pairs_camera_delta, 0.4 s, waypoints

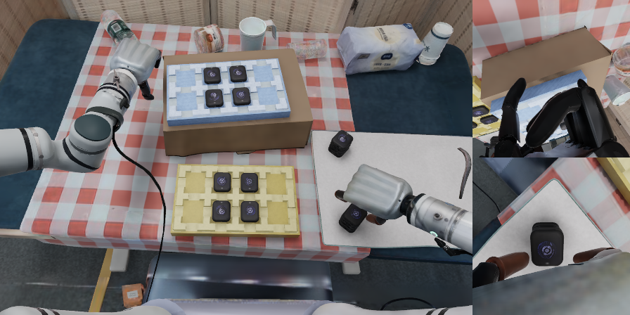R 261 106 693, -3 50 86, -72 -61 33, 47, tips -5 88 130, -13 126 157, -17 76 90, -33 82 79, -47 83 64. L -199 -182 772, 39 27 88, 10 -96 25, 74, tips 30 82 134, 44 144 144, 33 86 79, 49 84 69, 60 88 52. Camera 723, 2 -50 -87

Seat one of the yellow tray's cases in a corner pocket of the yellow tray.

R: position x=+1 y=+7 z=+2 rotation rx=+0.0 ry=+0.5 rz=-0.5 grip=+7 thumb thumb_x=+0 thumb_y=+0 thumb_z=+0 index index_x=+0 index_y=+0 index_z=+0 | L: position x=+1 y=+0 z=+0 rotation rx=+0.0 ry=-0.2 rz=+0.0 grip=-1 thumb thumb_x=+0 thumb_y=+0 thumb_z=+0 index index_x=+0 index_y=+1 index_z=+0
